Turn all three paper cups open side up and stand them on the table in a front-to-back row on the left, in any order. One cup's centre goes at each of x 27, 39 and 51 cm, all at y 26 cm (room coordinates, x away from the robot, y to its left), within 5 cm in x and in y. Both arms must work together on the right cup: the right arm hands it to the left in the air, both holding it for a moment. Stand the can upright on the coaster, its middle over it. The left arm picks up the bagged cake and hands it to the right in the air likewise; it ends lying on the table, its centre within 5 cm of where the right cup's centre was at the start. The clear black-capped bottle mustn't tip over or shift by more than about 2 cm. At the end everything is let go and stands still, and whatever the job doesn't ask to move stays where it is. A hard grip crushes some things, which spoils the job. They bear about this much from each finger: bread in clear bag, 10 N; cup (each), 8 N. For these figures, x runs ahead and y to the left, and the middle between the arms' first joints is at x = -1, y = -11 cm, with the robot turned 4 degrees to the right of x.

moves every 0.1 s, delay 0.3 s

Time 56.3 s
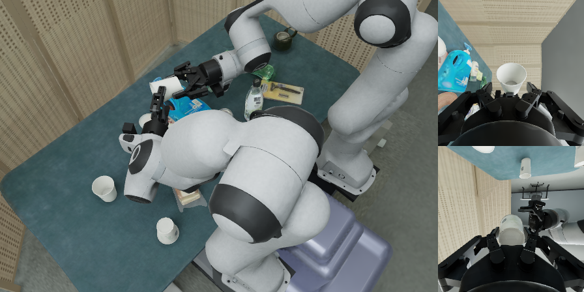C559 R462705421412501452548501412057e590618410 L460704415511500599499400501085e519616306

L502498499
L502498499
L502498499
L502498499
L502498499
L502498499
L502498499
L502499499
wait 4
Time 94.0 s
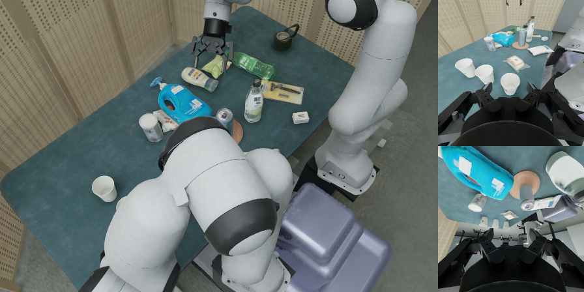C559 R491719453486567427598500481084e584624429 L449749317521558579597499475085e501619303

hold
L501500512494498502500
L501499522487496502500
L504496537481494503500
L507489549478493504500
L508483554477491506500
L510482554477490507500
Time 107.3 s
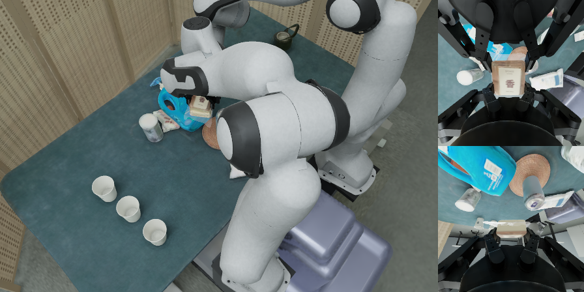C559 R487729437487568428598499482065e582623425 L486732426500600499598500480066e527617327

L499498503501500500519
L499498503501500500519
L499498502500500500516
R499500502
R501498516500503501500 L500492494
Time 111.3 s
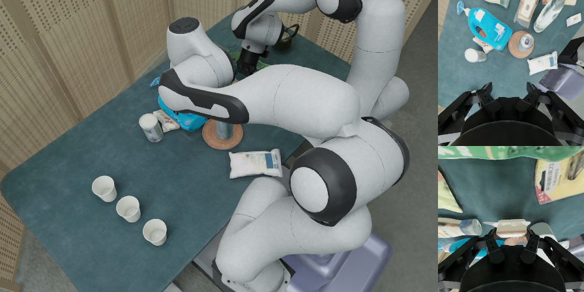C559 R521772479474585455585498447065e583630440 L481714402500600499598500480085e553622311

R501516507503495500500
R500514507503495501500
R500511508503495501500
R499510508503495501520
R499508508503496501520
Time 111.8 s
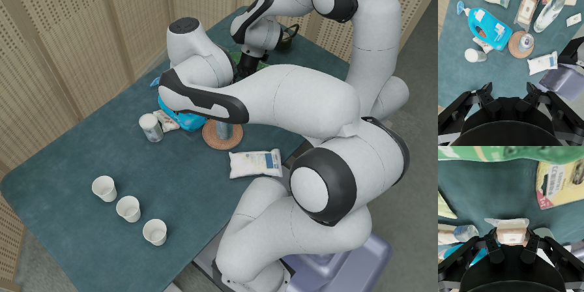C559 R521776479475586455585498447065e581631442 L481714402500600499598500480085e553622311

R499508509503496501520
R499508509503496501507
R499507507502496500500
R499505506501497500500
R502491510
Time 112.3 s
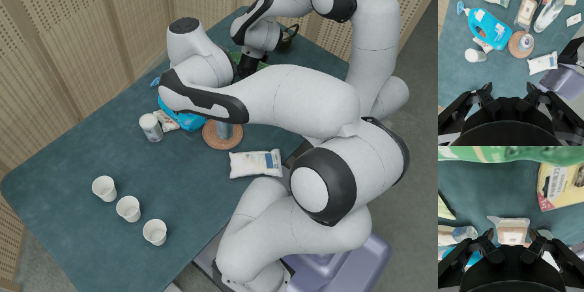C559 R521777479475586456586499449084e581632443 L481714402500600499598500480085e553622311

R505477514
R508462515
R511449513
R512443509
R511453503
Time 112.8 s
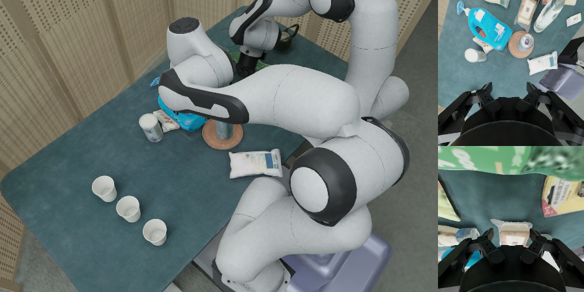C559 R521776483476587457588500452084e581632443 L481714402500600499598500480085e553622311

R510457498499503498500
R509463494499503498500
R509467493499503497500
R510470493499503497500
R511472493498503497500
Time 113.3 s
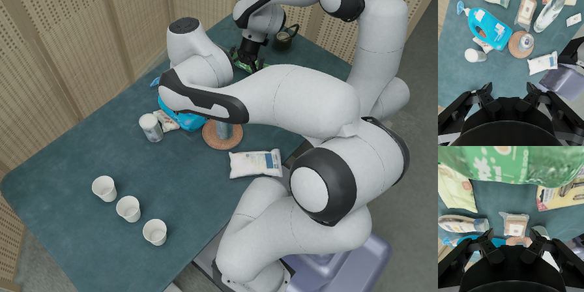C559 R521762488475587457588502453084e585628439 L481714402500600499598500480085e553622311

R511475492498503497500
R511477493498503498500
R510479493499503498500
R510479493499503498500
R510479493499503497500
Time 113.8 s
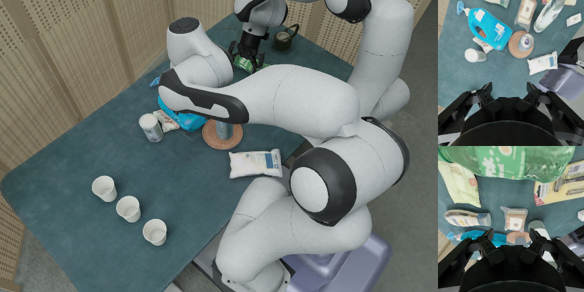C559 R521756488475587457588502453084e587626435 L481714402500600499598500480085e553622311

R510481492498503497500
R510484493498503497500
R510486493498502498500
R510488493498502498500
R510489494498503498500
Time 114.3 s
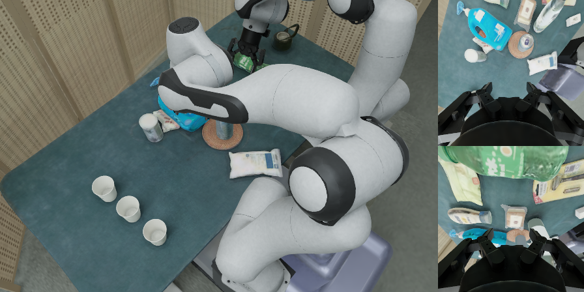C559 R521753488475587457588502453084e588625434 L481714402500600499598500480085e552622311

R510489494499503498500
R509490495499502498500
R507492495
R504496494
R502500496
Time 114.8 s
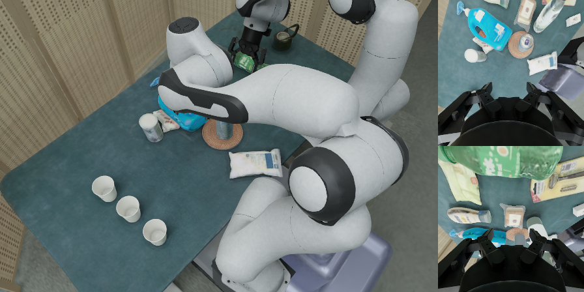C559 R523751487476587456588500452084e589624433 L481714402500600499598500480085e552621311

R501502497
R499503499
R498503501
R497502502
R497502502
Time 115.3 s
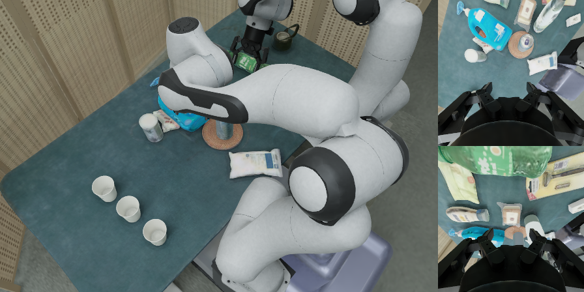C559 R525750486476587456587499451084e590623430 L481714402500600499598500480085e552621311

R497502502
R497502502
R497502502
R497502502
R498502501
R498501501
R499501501
R499501501
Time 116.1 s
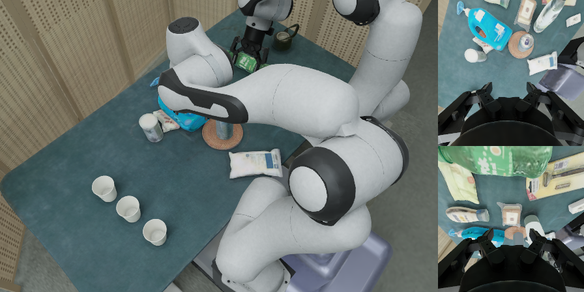C559 R524750486476587457587499451084e590623431 L481714402500600499598500480085e552621311

R499501501
R499501501
R499501501
R499501502
R499500502
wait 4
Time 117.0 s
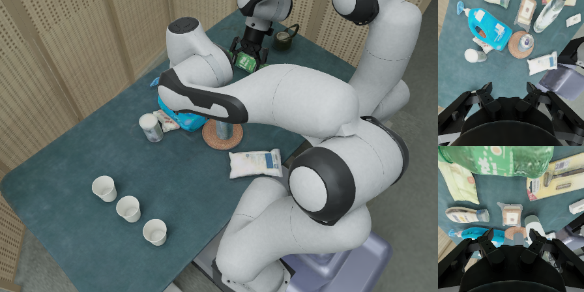C559 R524750486476587457587499451084e590623431 L481714402500600499598500480085e552621311

hold
hold
hold
hold
hold
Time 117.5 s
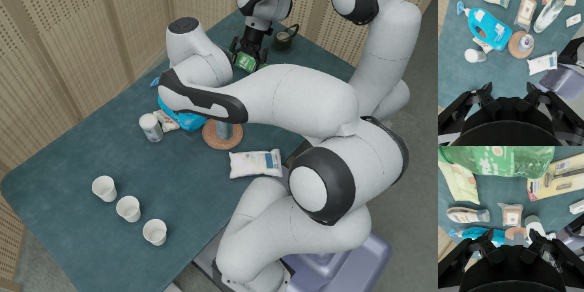C559 R524750486476587457587500451084e590623431 L481714402500600499598500480085e552621311

hold
hold
hold
hold
hold
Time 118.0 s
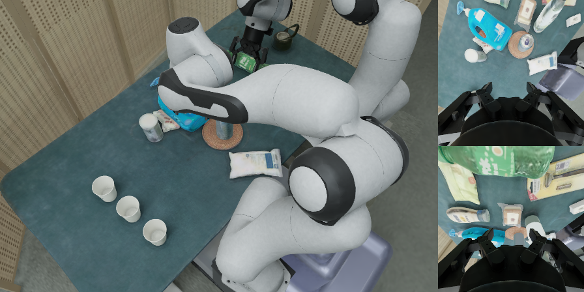C559 R524750486476587457587500451084e590623431 L481714402500600499598500480085e552621311

hold
hold
hold
hold
hold
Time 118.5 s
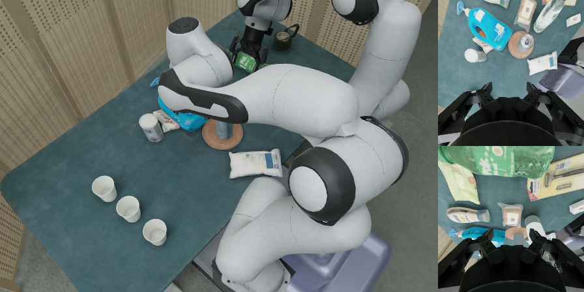C559 R524750486476587457587500451084e590623431 L481714402500600499598500480085e552621311

done
